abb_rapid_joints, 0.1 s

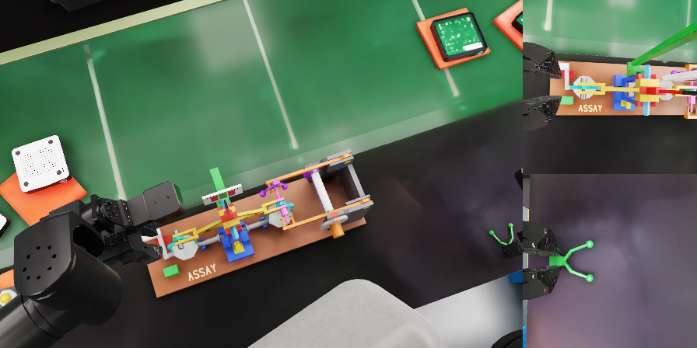R joints 54 -65 -29 -109 -76 63 -8, 157 -509 13, 1 0 -100, 3 -100 0, 11. L joints -55 56 -66 -132 2 71 -70, 372 159 182, 0 -25 -97, -100 -2 0, 21. Camera 153 38 1142, 28 -9 -96, -32 -95 0
T_ROB_R: MoveAbsJ [53.5,-65.1,-29.4,-108.8,-75.7,63.5,-7.8], vmax, fine, tool0;
T_ROB_R: g_MoveTo 11.0;
T_ROB_L: MoveAbsJ [-55.4,56.3,-65.6,-131.6,1.9,71.2,-69.6], vmax, fine, tool0;
T_ROB_L: g_MoveTo 21.3;

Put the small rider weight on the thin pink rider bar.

T_ROB_R: MoveAbsJ [54.1,-64.5,-30.8,-109.1,-76.1,64.3,-8.2], vmax, fine, tool0;
T_ROB_R: g_MoveTo 0.0;
T_ROB_L: g_MoveTo 22.0;
